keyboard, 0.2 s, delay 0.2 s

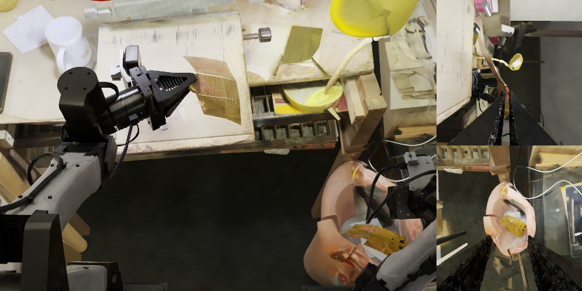R 383 938 348, -4 92 39, 100 2 6, 60. L -64 618 446, 87 5 49, 4 -100 2, 8. Camera 854, -2 89 46, 100 2 0

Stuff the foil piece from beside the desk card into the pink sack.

R> a19 r29 w8 i4 e2 j6 L> x8
